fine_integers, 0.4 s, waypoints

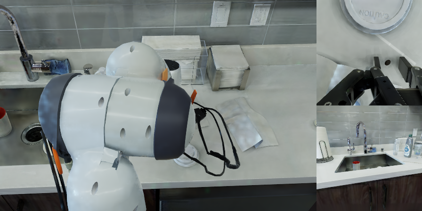R 409 -244 12, 0 1 -100, -34 94 1, 36. Camera -201 -6 862, 66 -23 -72, -33 -94 0
40928,-24423,1250,-5390,30941,92,3554

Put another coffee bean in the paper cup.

40917,-24411,1443,-5379,30937,76,3508
